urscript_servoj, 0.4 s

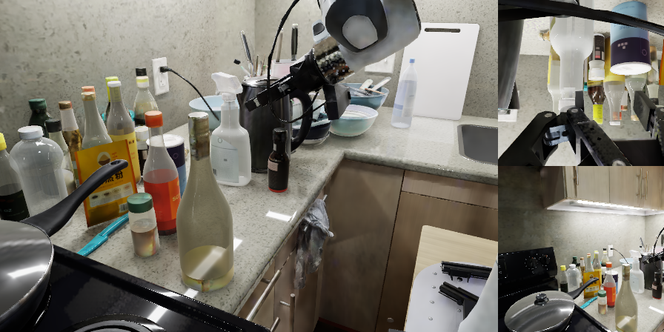R joints 8 -11 -35 -145 111 157 -136, 508 -226 227, 85 4 -53, -7 100 -3, 53. Camera 159 469 422, 43 -81 -41, -88 -47 0
servoj([0.1312, -0.1941, -0.6185, -2.5393, 1.9337, 2.7338, -2.3658])
rq_move(100)

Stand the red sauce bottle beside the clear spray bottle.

servoj([0.1887, -0.3288, -0.5001, -2.5993, 1.5365, 2.8966, -1.9508])
rq_move(98)
